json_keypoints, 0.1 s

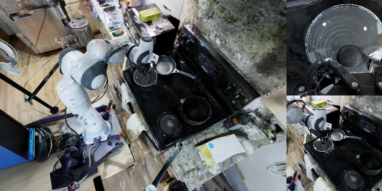R 503 222 138, 0 0 -100, -7 100 0, 60. Camera 178 -382 1045, 21 41 -89, 90 -45 0
{"arm": {"points": [503.0, 222.5, 257.9, 505.7, 182.6, 137.9, 500.1, 262.0, 137.8]}}

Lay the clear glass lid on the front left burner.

{"arm": {"points": [502.0, 221.2, 256.7, 505.6, 173.9, 136.7, 498.3, 268.2, 136.6]}}
